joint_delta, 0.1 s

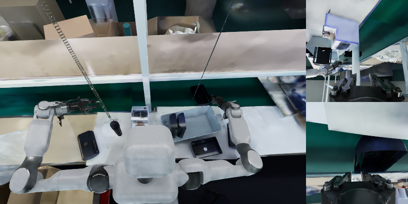R joints -37 15 -1 71 -112 17 24, 632 -546 68, 84 20 -50, -21 98 4, 22. L joints 118 -1 -96 -90 112 -16 -73, 452 308 305, 35 -85 -39, 92 38 1, 30. Camera -91 -48 1183, 52 0 -85, -4 -100 -2

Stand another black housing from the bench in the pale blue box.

R511512492496472494490499 L500500500500500500500501
